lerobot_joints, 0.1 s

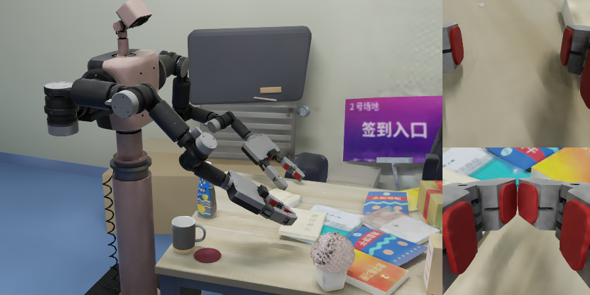R joints -2 88 90 41 -84 -28 67, 697 -165 124, 71 44 -56, 47 -88 -10, 12. L joints -77 -74 115 -108 3 33 -10, 589 328 33, 79 -30 -53, -40 -91 -8, 106. Camera 993 -1679 931, -32 88 -34, 94 34 0
{"right_j1.pos": -1.5, "right_j2.pos": 87.5, "right_j3.pos": 90.3, "right_j4.pos": 41.0, "right_j5.pos": -83.6, "right_j6.pos": -28.2, "right_j7.pos": 67.2, "right_grip.pos": 11, "left_j1.pos": -77.4, "left_j2.pos": -73.7, "left_j3.pos": 115.0, "left_j4.pos": -108.3, "left_j5.pos": 2.8, "left_j6.pos": 32.8, "left_j7.pos": -10.3, "left_grip.pos": 100}

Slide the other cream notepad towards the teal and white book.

{"right_j1.pos": -1.5, "right_j2.pos": 87.5, "right_j3.pos": 90.3, "right_j4.pos": 41.0, "right_j5.pos": -83.6, "right_j6.pos": -28.2, "right_j7.pos": 67.2, "right_grip.pos": 11, "left_j1.pos": -76.8, "left_j2.pos": -73.7, "left_j3.pos": 115.1, "left_j4.pos": -108.8, "left_j5.pos": 2.7, "left_j6.pos": 32.5, "left_j7.pos": -10.2, "left_grip.pos": 100}
